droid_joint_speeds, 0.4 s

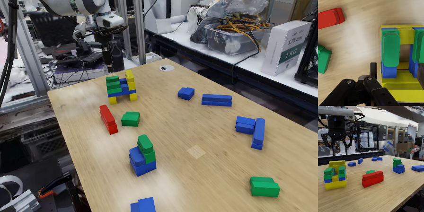R joints 36 22 5 -106 -4 129 62, 486 415 173, 1 -1 -100, 34 94 0, 53. Camera 222 -383 512, 44 71 -56, 83 -55 -5

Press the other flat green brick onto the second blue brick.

[0.00, 0.00, 0.00, 0.00, 0.00, -0.01, 0.00, 0.39]
